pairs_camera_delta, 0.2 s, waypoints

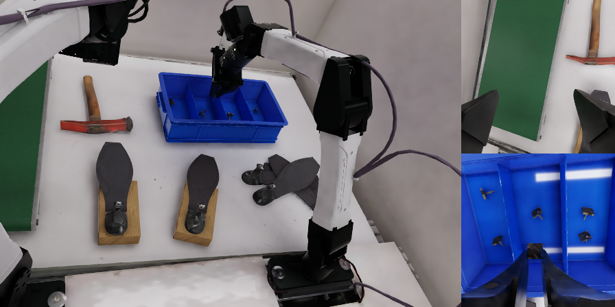R -40 -169 1001, -42 20 89, 91 8 41, 15. L -289 -181 632, -65 -20 73, 74 4 67, 87. Camera 715, 30 -65 -69

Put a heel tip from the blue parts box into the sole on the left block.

R: position x=+6 y=-12 z=-12 rotation rx=+2.2 ry=-0.7 rz=+1.5 grip=-15 | L: position x=+0 y=+0 z=+0
